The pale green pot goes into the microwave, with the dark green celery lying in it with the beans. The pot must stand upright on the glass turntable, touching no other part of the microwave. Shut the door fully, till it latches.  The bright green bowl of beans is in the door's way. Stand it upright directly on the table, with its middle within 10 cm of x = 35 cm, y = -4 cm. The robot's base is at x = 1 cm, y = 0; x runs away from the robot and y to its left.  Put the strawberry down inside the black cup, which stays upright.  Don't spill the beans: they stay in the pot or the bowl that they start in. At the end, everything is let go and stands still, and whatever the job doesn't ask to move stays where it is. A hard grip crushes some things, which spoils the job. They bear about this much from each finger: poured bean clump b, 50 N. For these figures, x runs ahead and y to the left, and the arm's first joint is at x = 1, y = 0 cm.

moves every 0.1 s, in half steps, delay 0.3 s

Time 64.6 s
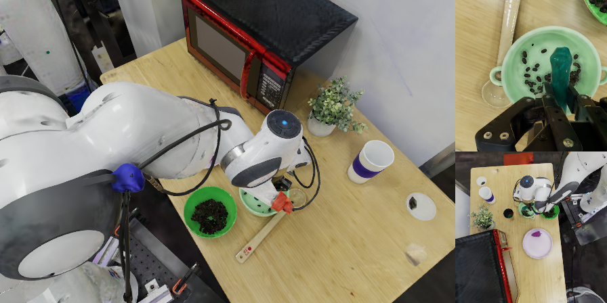C563 R526712329500600501416500554022e449571280

R504504501
R504504501
R504504501
R504510501
R504516501
R504534501
R504548501
R504566501
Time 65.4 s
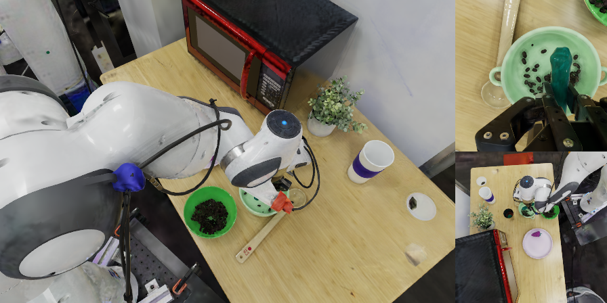C563 R526713329500600501416500554022e450571281

R504580501
R503580503
R503578505
R504560508
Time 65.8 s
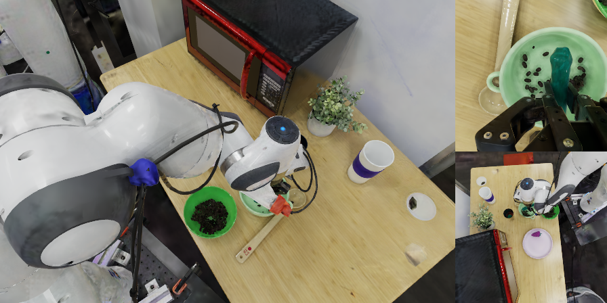C563 R527719328500600501416500555022e453573283

R506546508
R510530509
R510518509
R510508509
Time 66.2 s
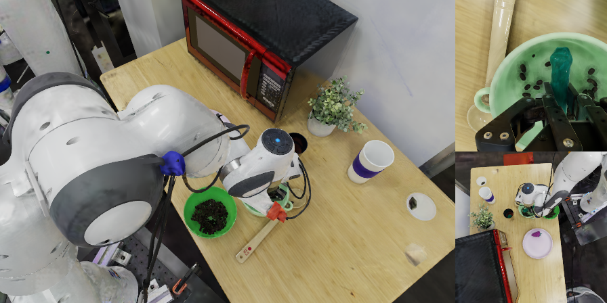C563 R526730327500600500416501555022e458578288

R508504509
R506504506
R505504506
R505504506
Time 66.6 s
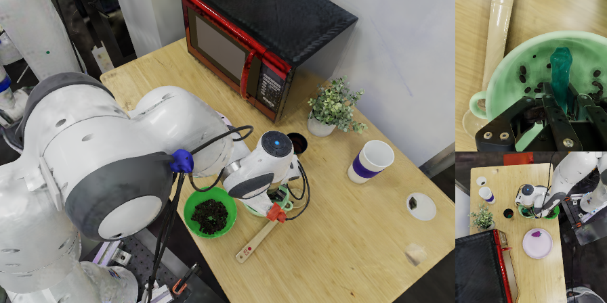C563 R526733328501600500416501555022e460580290

R505504506
R503504503500500500514
R501502503500500500512
R499500502500500500512
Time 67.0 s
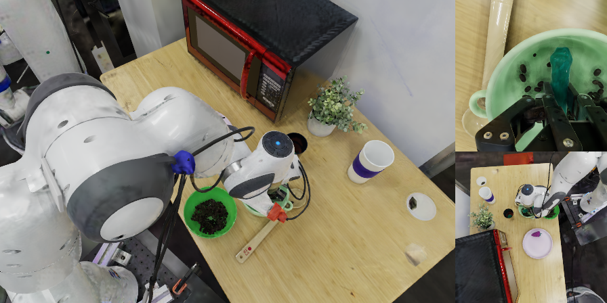C563 R527733328500600500416500554022e460580290

R499498502500500500506
hold
hold
hold
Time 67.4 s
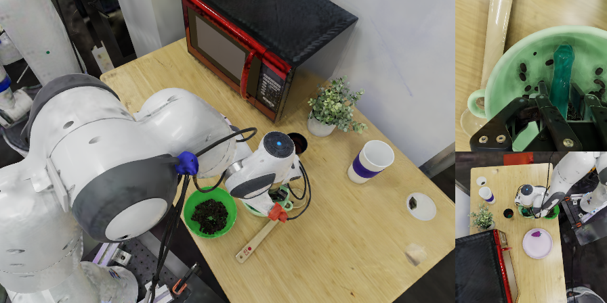C563 R527734329500600500416500554034e461581290

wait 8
R499490497
R499482497
R499458497
R499436497
R492412504
R487394508500502500500
R477388535503504499506
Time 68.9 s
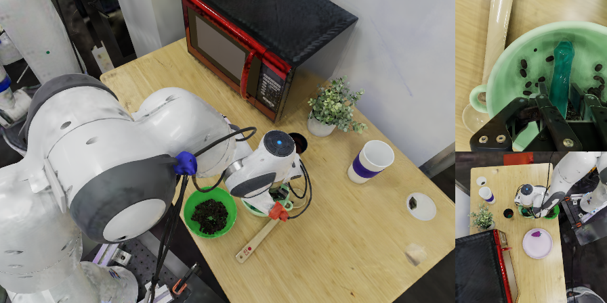C563 R528732329501600501416500554034e460580289

R465390558506508495506
R451398589509510492511
R441408614511512491507
R435416626512512489508
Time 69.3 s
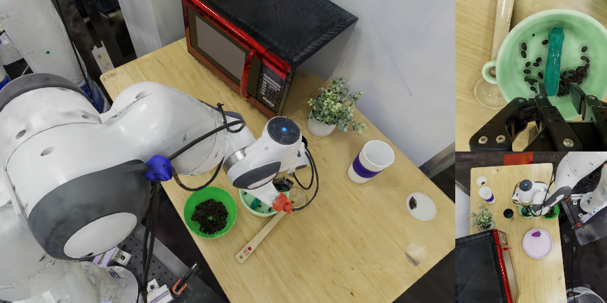C563 R529718333502600504416499555038e454574284

R435422633514514490500
R444426638515514486500
R453428642516516484500
R458430646516516482500
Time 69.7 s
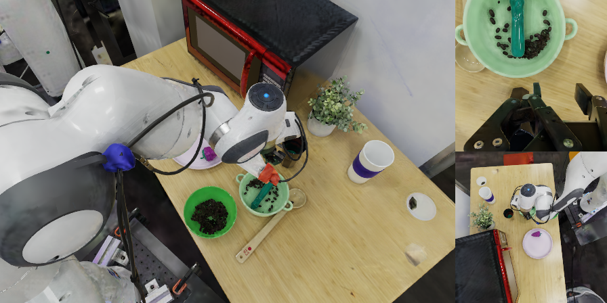C563 R522704351507599511419499559048e446570282

R459434651518516483500
R460438653518516483500
R459442655518516483500
R466454647516516484500
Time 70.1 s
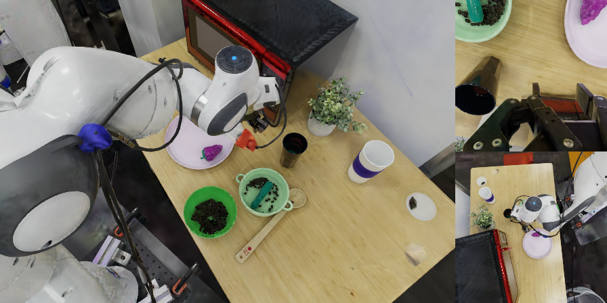C563 R515693373516597519423500564049e441569283

R471466638515514486500
R485482608510512488500
R495494582507508490500
R505504552504506493500
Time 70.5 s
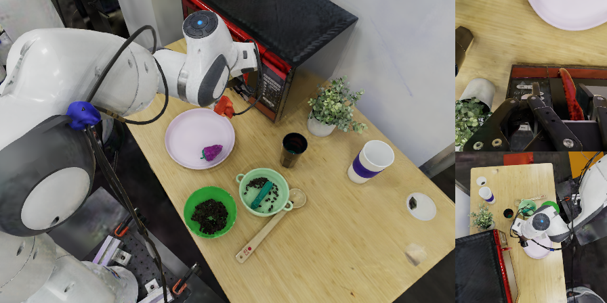C563 R507682394525593527428500569049e438569286

R507508530502504494500
R509510518
R507508513
R504508514
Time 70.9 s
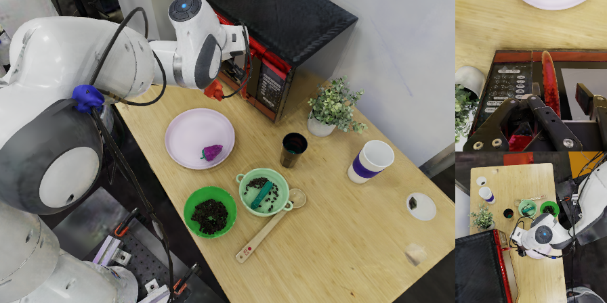C563 R505679405529591530430499571049e438571290

R502508513
R500508513
R499508508
R501504504
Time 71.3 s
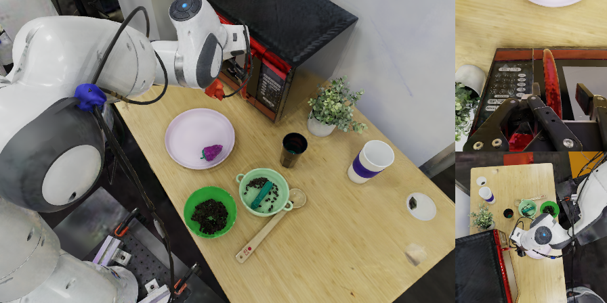C563 R506679405530590530430500572049e438572291

hold
hold
hold
hold
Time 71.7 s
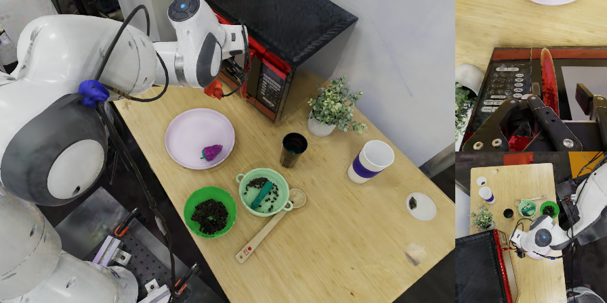C563 R506680407531590530431500572049e439572293

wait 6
R502502501499500502500
R507504504497500503500
R519510514493500508500
R528518524488500513500
R540528534484498518500
R545534544481496519500
R542536545483496520500
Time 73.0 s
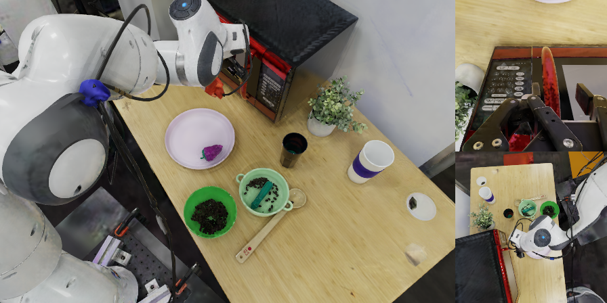C563 R507680407531591529431500573049e439573294

R536536545486496519500
R524530537489496515500
R514524530492496512500
R504516520494496511500
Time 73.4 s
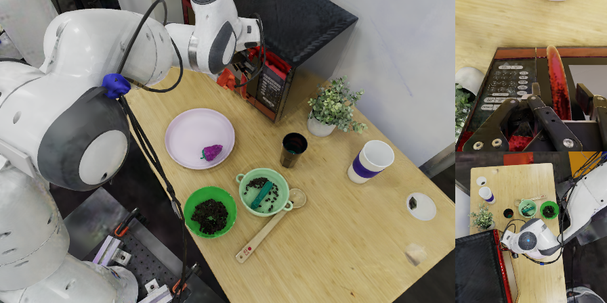C563 R513683411525594522432501573049e443578299

R498510514497496510500
R496506507497496510500
R494506505497494510500
R495506503497494510460
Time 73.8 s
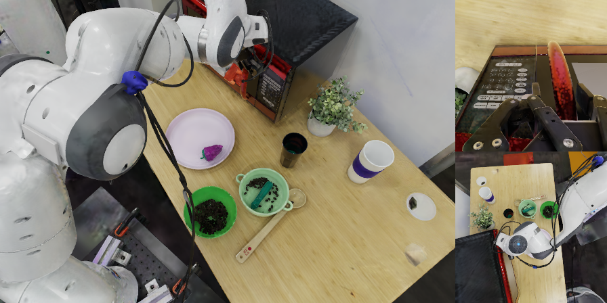C563 R516686414523595519432502573049e447582304

R495508503497496510460
R497506503498496506460
R499506504499498504463
R499504502499498502472
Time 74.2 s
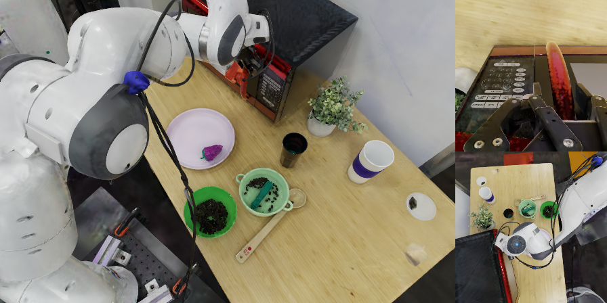C563 R516686415521596518431501573042e447582304

R503504499500500500475
R503504499500500500475
R503504499500500500475
R503504499
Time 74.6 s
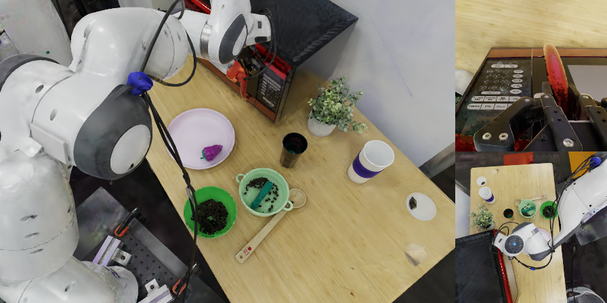C563 R515686415519597518431500572024e448583305

R503504499
R503504499
R503504499
R503504499
R503504499
R503504499
R503504499
R503504499
R503504499
R503504499
R503504499
R503504499
R503504499
R503504499
R503504499
R503504499
R499504497
R497504495
R490504491500504500490
R483504486500506500490
R473504479500510500490
R461502471500514500490
R445502462500520500490
R432502451500524500490
R410502440498530499490
R389502432497532501490
R370502426497536501490
R360502426497536501490
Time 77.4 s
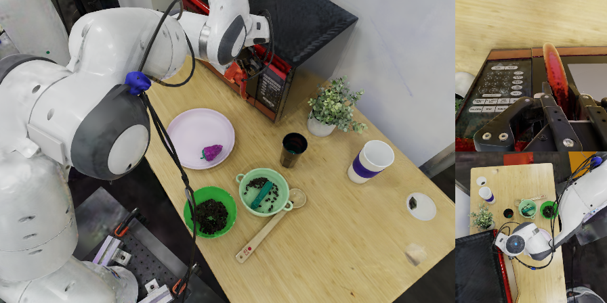C563 R514686414520596518434499575024e447582304

R353502433500536500490
R352502438500536500490
R343502446500536500490
R337502451500536500490
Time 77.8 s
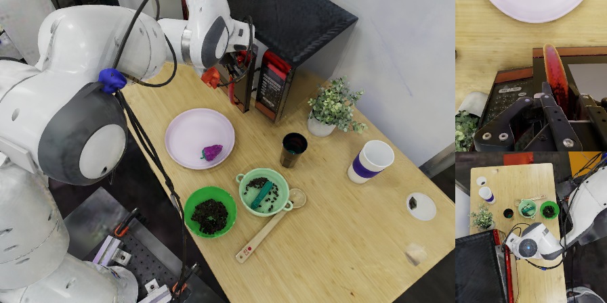C563 R503686407522597514446500584024e441577299

R330502461500536500490
R326502468503536499490
R322502479503538499490
R321502490504538499490
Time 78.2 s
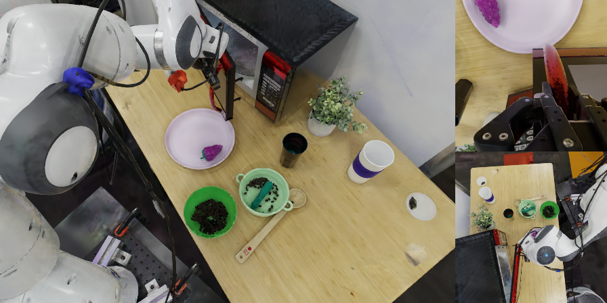C563 R487685401524597508463501593025e434572294

R324502501505538497490
R329502511505540497490
R338502522506540495490
R346502529504540495490
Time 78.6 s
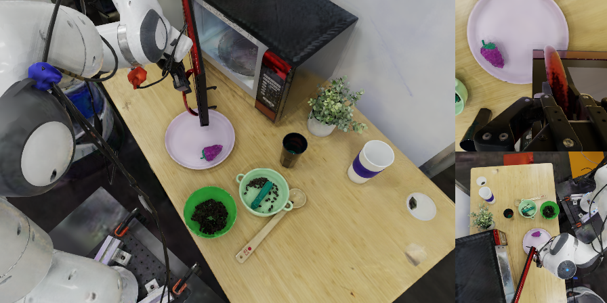C563 R466685397524597502483502598025e429570290

R358502539502540494490
R365502543501542496490
R379502544501538496490
R391502545501536496490
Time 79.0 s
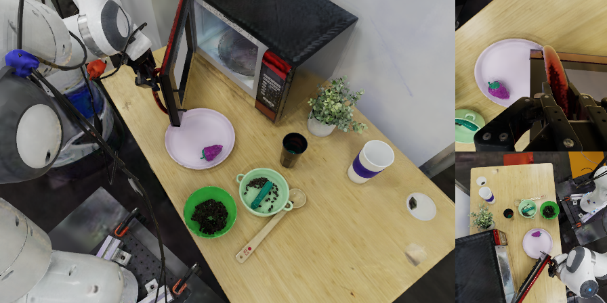C563 R443684400524597499502501600024e424570292

R415502536501528498490
R434502530501522498490
R457502518501514498490
R472502510501510498490
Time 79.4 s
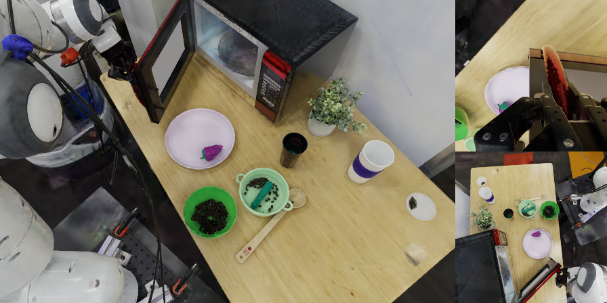C563 R427684405525597495519500598024e421573299

R481502507501506498519
R486502504501506498519
R487502502501506498519
R487498502503506499512
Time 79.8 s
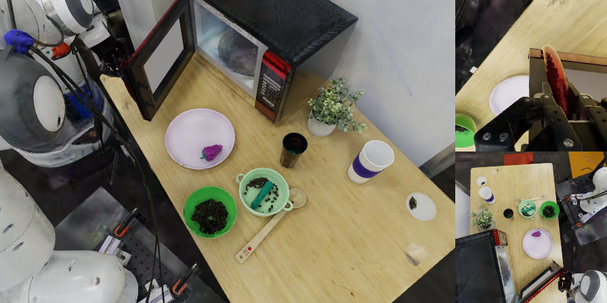C563 R421684408525597493525501597024e419576302

R489490501503506499500
R492484499
R497486497
R502490492
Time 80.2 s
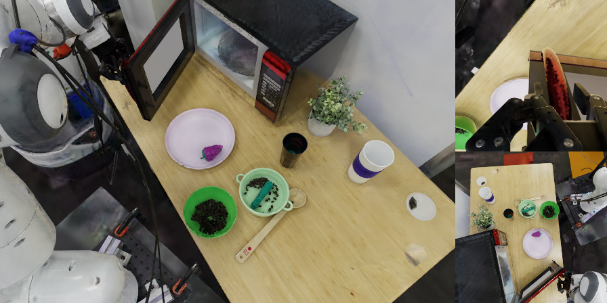C563 R420687409525597492526502597044e419577304

R505492491
R505494491
R502494492
R501496492
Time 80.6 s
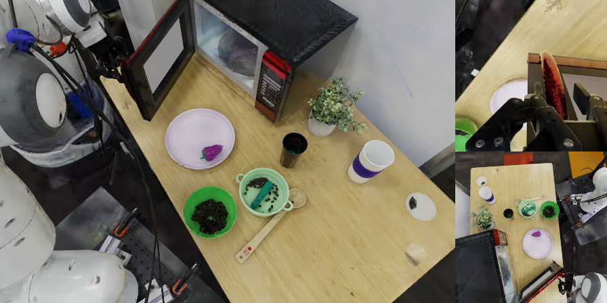C563 R419685409525597493527500596044e418577304

R500498494
R500502494
R500504494
R502504494
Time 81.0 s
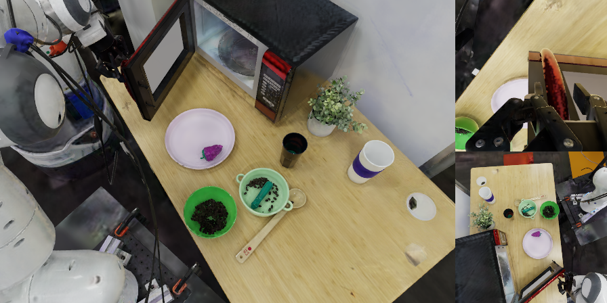C563 R420684409525596492528500596044e418576304

R501502496
hold
hold
hold
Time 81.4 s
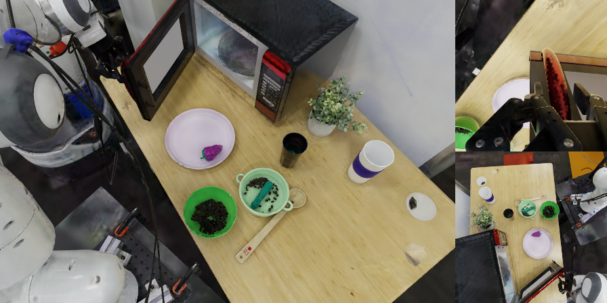C563 R420685408525596492528501596044e418576303

hold
R499502504
R499502504
R492502506
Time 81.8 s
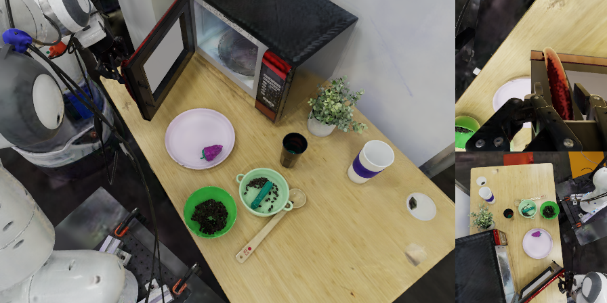C563 R420684408525596492528501596044e418576303

R483502507
R461500511502494501500
R441500513502492501500
R424502508505478504500
R413504502507466504500
R420508487508448507505
R432510470508436507505
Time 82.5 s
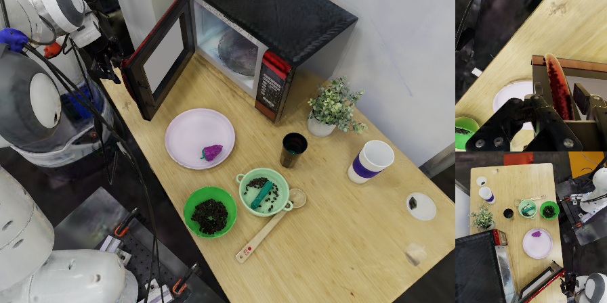C563 R415684408525597493525501597044e417576303

R469510444510444503506
R501508425508454501500
R546506399508478496500
R580504380506496495500
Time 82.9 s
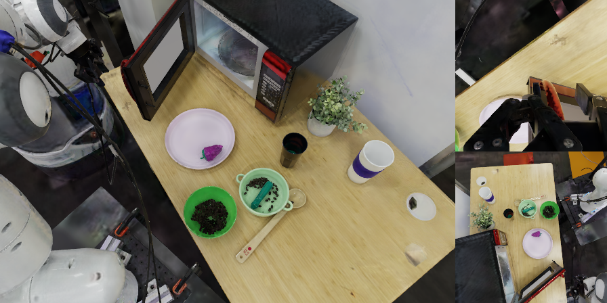C563 R401686407521598502503498600048e416574299

R607504368504510493500
R621504362504520493500
R624504361505526491500
R622504360507530492500
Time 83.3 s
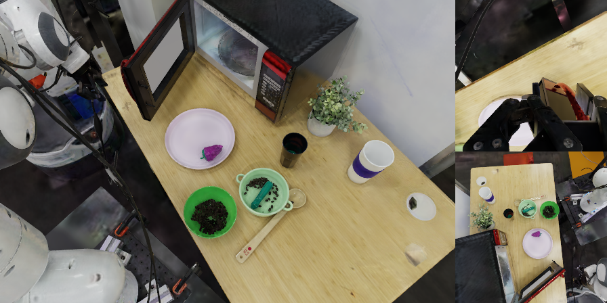C563 R405689393520598505494496600049e417568288

R621504364507532492500
R622502366507532490500
R630504382506532489500
R638506397504534487500
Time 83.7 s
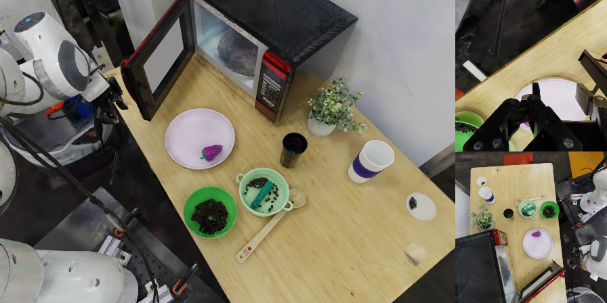C563 R423691373522597501507498600049e420564272

R651510422502536486500
R661514442498538485500
R670520459497538484500
R675524471495540484500
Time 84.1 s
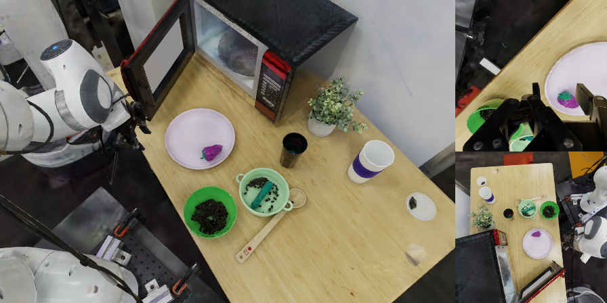C563 R442693353525597496525498597049e421562259

R676536480491538481500
R676544493486538479500
R669566509480534471500
R662586524472532464500
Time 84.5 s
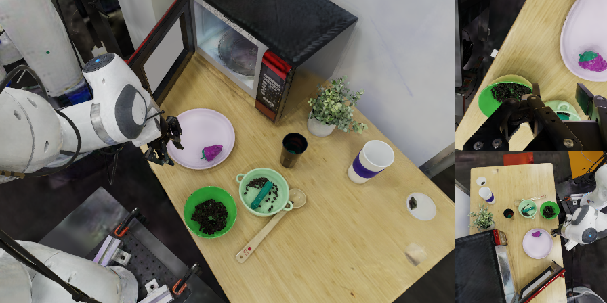C563 R465696343529595488544498590049e422562260

R642602534465526459500
R627612544461522458500
R600598548465516464500
R579578548472512468500
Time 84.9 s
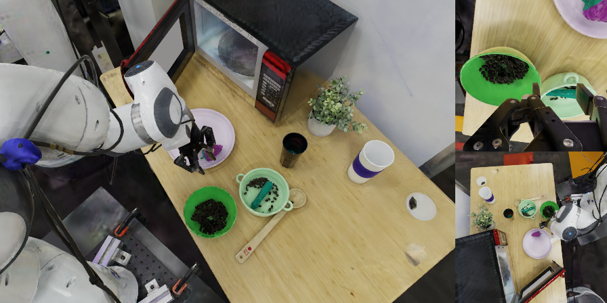C563 R487703339537589475559498581049e429565274

R556548543482506478500
R540522538490502484500
R531504529493498487500
R526494523497498489500
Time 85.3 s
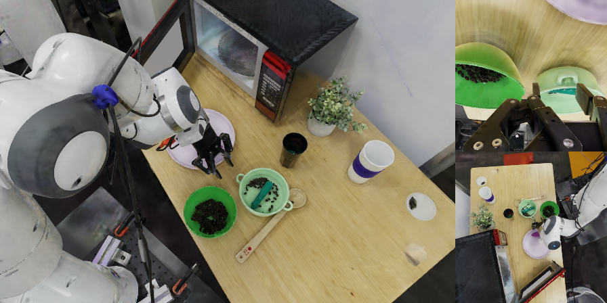C563 R498716340545579458566502575049e438574295

R523492520497498491500
R522494517497498491500
R516498516496498492500
R511504512
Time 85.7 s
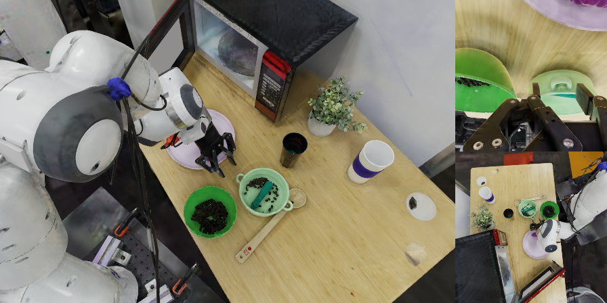C563 R500718343547577456567502574049e440577300

R504508508
R501506504
hold
hold
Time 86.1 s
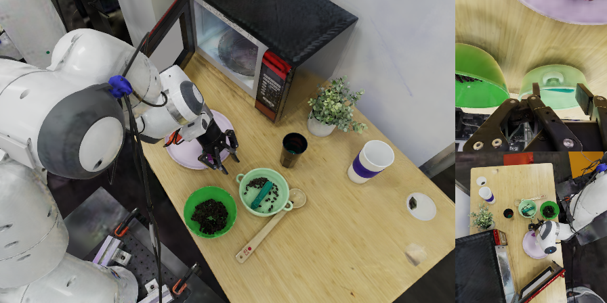C563 R502717344550574455566500575049e440578301

R496496499
R497496497
R497496497
R499496497
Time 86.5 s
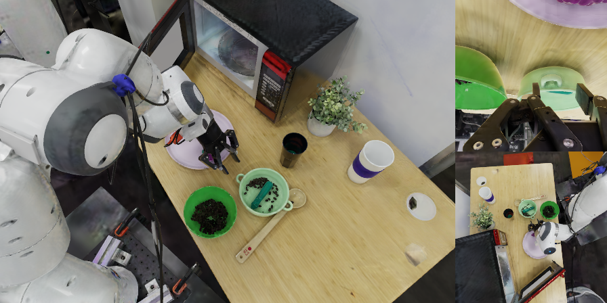C563 R503718345550574455566501575049e441579303

R499496496
R499496496
R499496496
R502502492
R506506489
R516518482
R522530476
R531546470
R533558468
R531562474
R526558479
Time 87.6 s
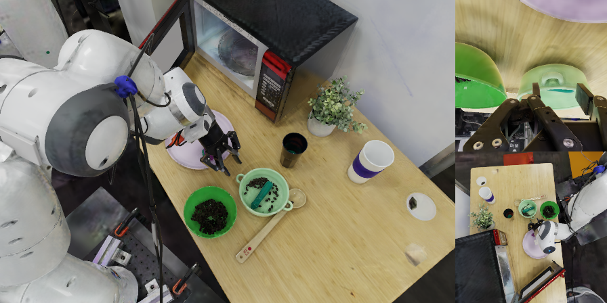C563 R505718343551573454566501575049e442579303

R516548488505498504500
R510538495505498504500
R506528500505498504500
R504522501
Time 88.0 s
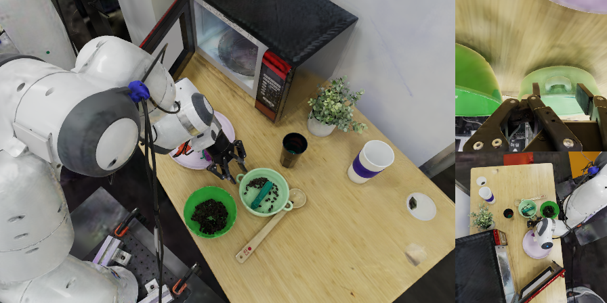C563 R509724338551572453567501575049e444581304

R503520503
R503518503
R504518501
R504516499
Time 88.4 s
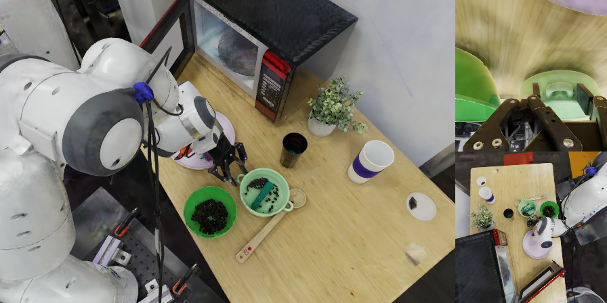C563 R510726338551573454567501575049e445582305

R503512499502498501460
R500508500500500500460
R498502499500500500460
R497500501500500500463
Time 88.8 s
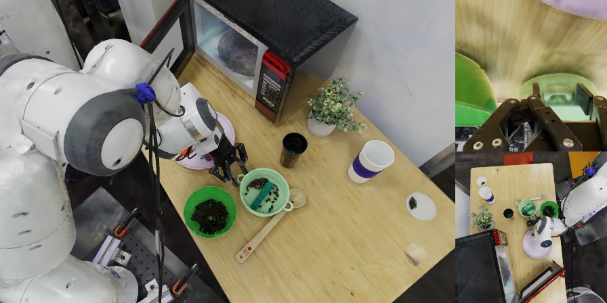C563 R510727338550574455566501575048e446583305

R497498501500500500465
R497498501500500500465
R497498501500500500465
hold
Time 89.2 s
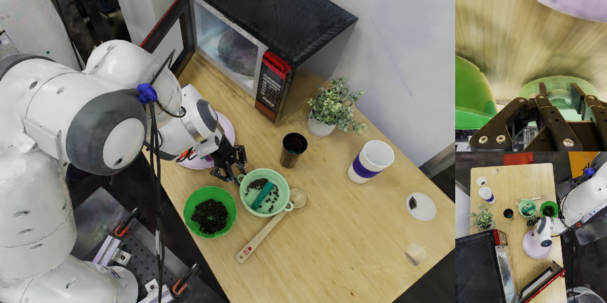C563 R510728338550574456566501575034e446583306

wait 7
R497492501
R497486501
R498466499
R501448498
R496426499500498500490
R490410497497496501490
R470408507495484503490
